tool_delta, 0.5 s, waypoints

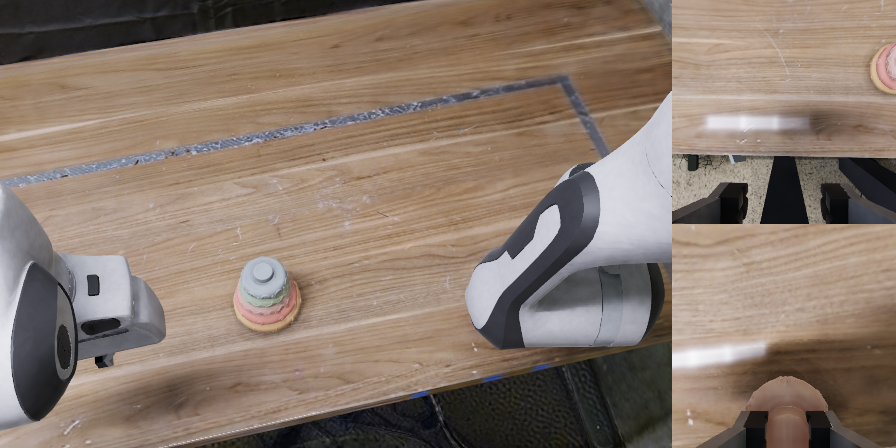R 264 839 404, 0 100 -1, 99 0 12, 20. L -266 680 270, 0 100 -1, 97 0 23, 41. Camera 888, 0 84 54, 100 0 0

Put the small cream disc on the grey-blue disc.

R544310419499501460480 L500500500500500500501
